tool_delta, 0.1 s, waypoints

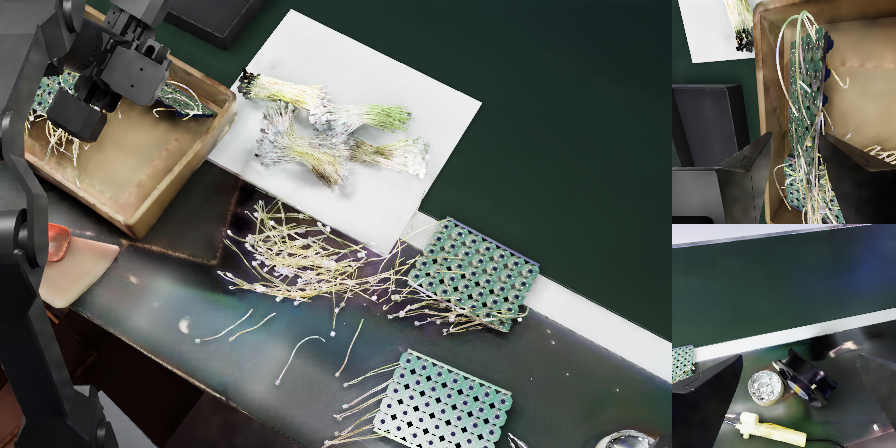R 319 691 80, 54 63 56, 72 -1 -69, 86. L -235 878 597, 25 90 36, -50 44 -75, 34. Camera 975, 0 91 41, 100 0 0

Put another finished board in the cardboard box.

R500500500500500500501 L499510511500500500522
